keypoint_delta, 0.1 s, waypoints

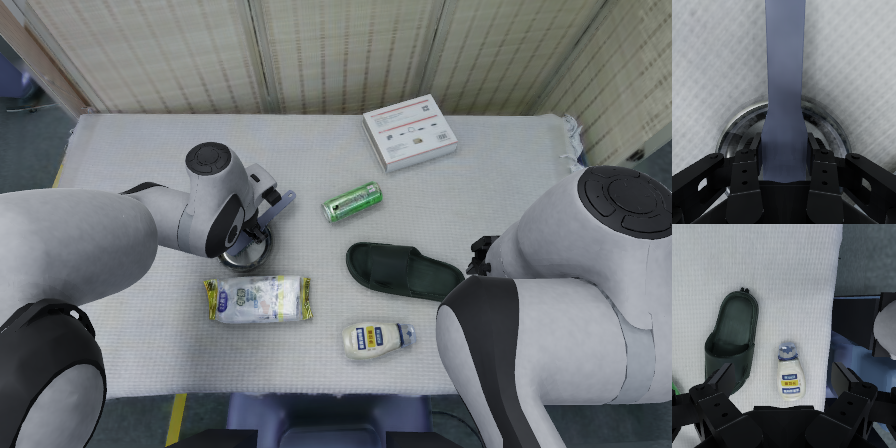R 221 572 106, 2 100 -4, 2 -4 -100, 85. L -192 830 316, 0 100 1, 70 1 -71, 35. Camera 869, 1 93 37, 100 -1 0

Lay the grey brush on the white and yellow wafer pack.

L515448469472500519526500474
